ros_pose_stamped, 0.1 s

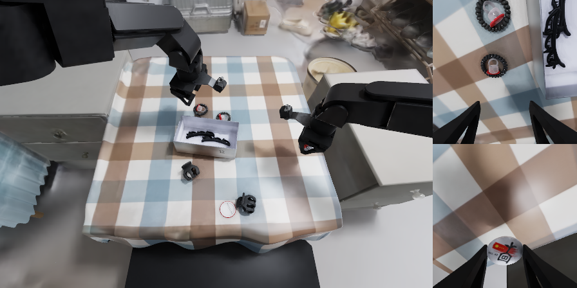R 485 -230 71, -4 -1 -100, 87 -50 -3, 42. L 638 105 103, 11 2 -99, -93 36 -9, 59. Base. Camera 216 24 545, 49 0 -87, 1 -100 0
right_pose: {position: {x: 0.4845, y: -0.2305, z: 0.0711}, orientation: {x: -0.865, y: -0.502, z: 0.019, w: 0.008}}
right_gripper: {position: 0.0421}
left_pose: {position: {x: 0.6383, y: 0.1048, z: 0.1026}, orientation: {x: -0.564, y: 0.824, z: -0.022, w: 0.049}}
left_gripper: {position: 0.0590}
base: {forward: 0.0000, left: 0.0000, turn_left: 0.000}

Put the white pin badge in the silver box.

right_pose: {position: {x: 0.4880, y: -0.2065, z: 0.0886}, orientation: {x: -0.810, y: -0.586, z: 0.012, w: 0.013}}
right_gripper: {position: 0.0210}
left_pose: {position: {x: 0.6068, y: 0.1235, z: 0.1249}, orientation: {x: -0.599, y: 0.799, z: -0.031, w: 0.044}}
left_gripper: {position: 0.0608}
base: {forward: 0.0000, left: 0.0000, turn_left: -0.001}
